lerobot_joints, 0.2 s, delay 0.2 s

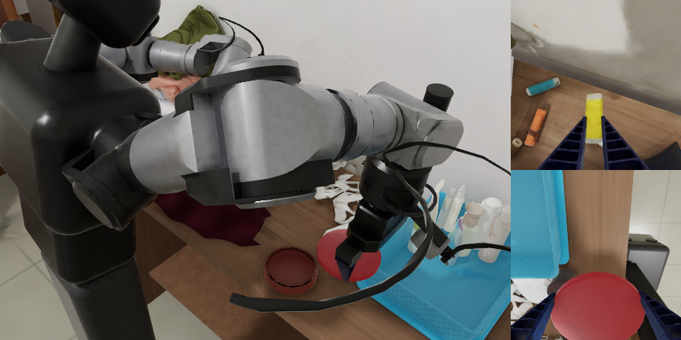R joints -25 -129 34 -108 -128 66 -5, 254 -445 166, -1 0 -100, -100 -9 1, 96. L joints -75 32 -57 -91 34 101 -2, 514 103 85, 57 27 -77, 43 -91 -1, 19. Camera -229 -708 790, 52 57 -64, 74 -67 0
{"right_j1.pos": -25.2, "right_j2.pos": -128.5, "right_j3.pos": 33.8, "right_j4.pos": -107.5, "right_j5.pos": -127.9, "right_j6.pos": 66.4, "right_j7.pos": -4.7, "right_grip.pos": 93, "left_j1.pos": -75.3, "left_j2.pos": 31.6, "left_j3.pos": -57.2, "left_j4.pos": -91.3, "left_j5.pos": 33.7, "left_j6.pos": 101.2, "left_j7.pos": -1.6, "left_grip.pos": 19}

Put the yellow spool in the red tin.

{"right_j1.pos": -25.2, "right_j2.pos": -128.5, "right_j3.pos": 33.8, "right_j4.pos": -107.5, "right_j5.pos": -127.9, "right_j6.pos": 66.4, "right_j7.pos": -4.7, "right_grip.pos": 77, "left_j1.pos": -81.5, "left_j2.pos": 26.2, "left_j3.pos": -63.7, "left_j4.pos": -91.9, "left_j5.pos": 41.7, "left_j6.pos": 86.7, "left_j7.pos": 13.4, "left_grip.pos": 0}
